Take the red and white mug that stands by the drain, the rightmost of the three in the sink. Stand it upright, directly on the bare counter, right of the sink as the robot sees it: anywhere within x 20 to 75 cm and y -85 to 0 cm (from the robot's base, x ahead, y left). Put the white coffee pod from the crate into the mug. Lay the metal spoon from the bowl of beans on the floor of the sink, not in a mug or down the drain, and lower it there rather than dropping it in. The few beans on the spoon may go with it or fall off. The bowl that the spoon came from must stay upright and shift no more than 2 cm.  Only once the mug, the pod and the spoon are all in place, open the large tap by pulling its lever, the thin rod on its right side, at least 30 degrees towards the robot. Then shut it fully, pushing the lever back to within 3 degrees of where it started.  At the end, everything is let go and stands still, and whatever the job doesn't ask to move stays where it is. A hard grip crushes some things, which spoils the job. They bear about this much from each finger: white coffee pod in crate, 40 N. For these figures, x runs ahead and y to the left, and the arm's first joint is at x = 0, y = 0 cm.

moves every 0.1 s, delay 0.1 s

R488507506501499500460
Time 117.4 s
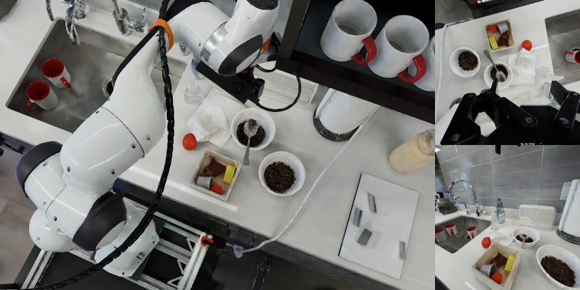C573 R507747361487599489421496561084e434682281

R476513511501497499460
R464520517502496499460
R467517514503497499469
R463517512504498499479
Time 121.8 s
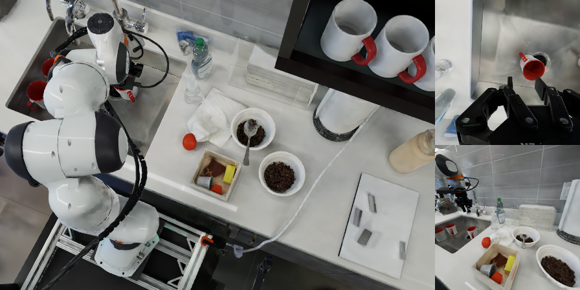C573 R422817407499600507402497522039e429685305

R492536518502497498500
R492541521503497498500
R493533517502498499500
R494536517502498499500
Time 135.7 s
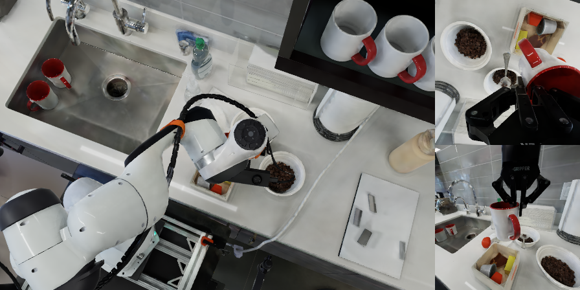C573 R517793333500599517401498515007e425685259

R545500475496500499493
R549500473496500499493
R542500478496500500493
R543500478497500500493
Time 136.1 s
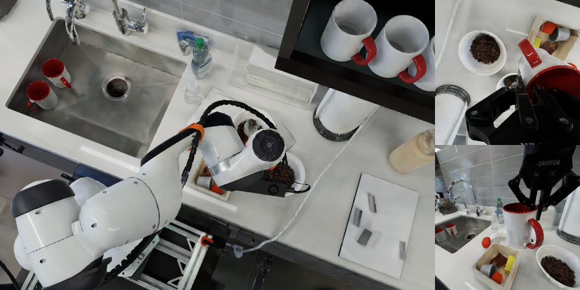C573 R528793327501599516401499515007e430684263

R544500479
R549500476
R541500481
R542500481497500501493
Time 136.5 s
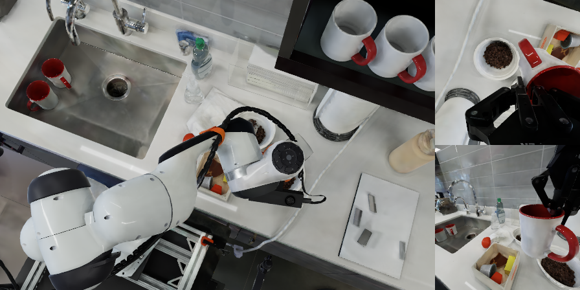C573 R538793320501599516401499516007e435683267

R544500482497500501493
R549500479497500501493
R542500482496500500493
R544500481496500500493
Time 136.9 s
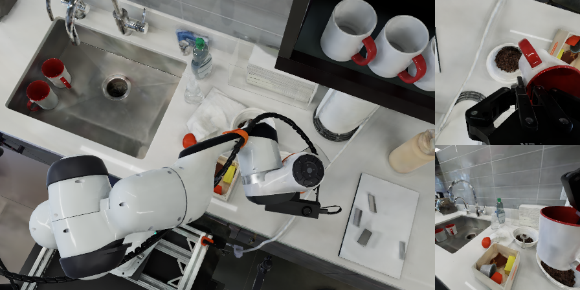C573 R548793314501599517401498516007e441683274

R545500481496500500493
R549499478496500500493
R542499481496500500493
R544499479495500500493
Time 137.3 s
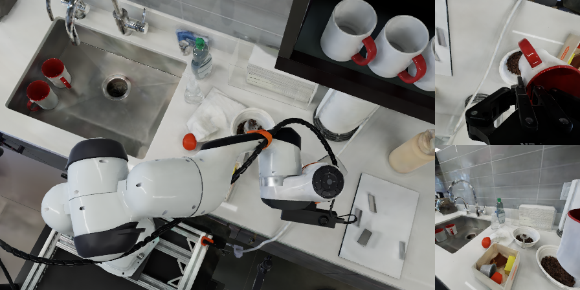C573 R558794309501598517401498517007e447684282

R546500477495500500493
R550500473495500500493
R543500476495500500493
R544501475495500501493
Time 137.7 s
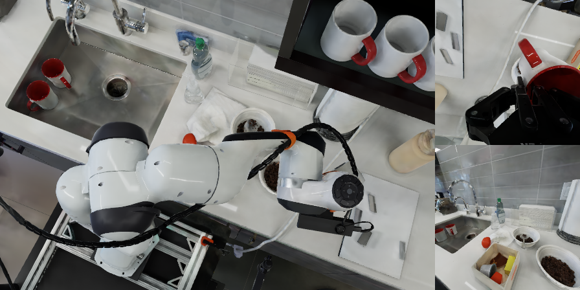C573 R568793303501598517401498517007e455686290

R546502475496500501493
R550502473496500501493
R543503478496499500493
R541512480495499501493
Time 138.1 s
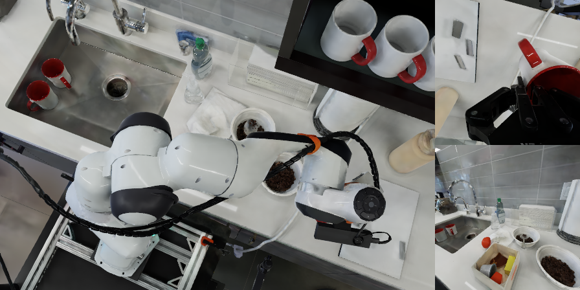C573 R578793296501599517402498518007e464691297

R540520482496499501493
R542526481496499501493
R537536483496500501493
R530544486496500501493
